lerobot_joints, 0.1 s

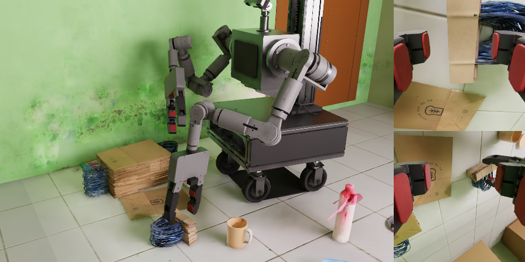R joints 142 -102 68 100 44 -119 54, 415 -65 348, 13 57 -81, -11 82 56, 106. L joints -119 -83 136 -85 -22 93 -158, 508 298 98, 14 -5 -99, 93 35 12, 106. Camera 933 1683 994, -32 -89 -34, -94 34 0
{"right_j1.pos": 142.2, "right_j2.pos": -102.1, "right_j3.pos": 68.5, "right_j4.pos": 100.1, "right_j5.pos": 43.7, "right_j6.pos": -118.6, "right_j7.pos": 53.8, "right_grip.pos": 100, "left_j1.pos": -119.4, "left_j2.pos": -82.7, "left_j3.pos": 136.1, "left_j4.pos": -84.8, "left_j5.pos": -22.2, "left_j6.pos": 92.5, "left_j7.pos": -158.0, "left_grip.pos": 100}

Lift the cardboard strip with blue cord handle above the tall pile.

{"right_j1.pos": 142.2, "right_j2.pos": -102.1, "right_j3.pos": 68.5, "right_j4.pos": 100.1, "right_j5.pos": 43.7, "right_j6.pos": -118.6, "right_j7.pos": 53.8, "right_grip.pos": 100, "left_j1.pos": -119.3, "left_j2.pos": -82.9, "left_j3.pos": 136.0, "left_j4.pos": -84.3, "left_j5.pos": -21.9, "left_j6.pos": 91.9, "left_j7.pos": -157.9, "left_grip.pos": 100}
